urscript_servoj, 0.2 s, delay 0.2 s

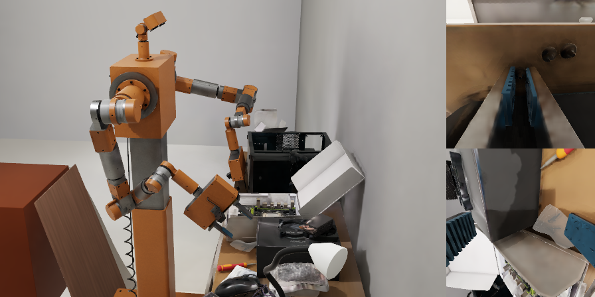R joints 94 -106 -47 -135 20 90 49, 381 -399 103, 77 -1 -64, -64 1 -77, 88. L joints 12 89 11 -95 116 -81 -98, 366 64 14, 22 0 -98, 1 100 0, 10. Camera 473 -1775 862, -10 93 -34, 99 10 0
servoj([1.6360, -1.8560, -0.8246, -2.3581, 0.3545, 1.5642, 0.8566]) # right
rq_move(0) # right
servoj([0.2082, 1.5485, 0.1958, -1.6558, 2.0188, -1.4170, -1.7063]) # left
rq_move(226) # left

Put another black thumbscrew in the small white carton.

servoj([0.1966, 1.5462, 0.1828, -1.6782, 2.0055, -1.4368, -1.7166]) # left
rq_move(255) # left
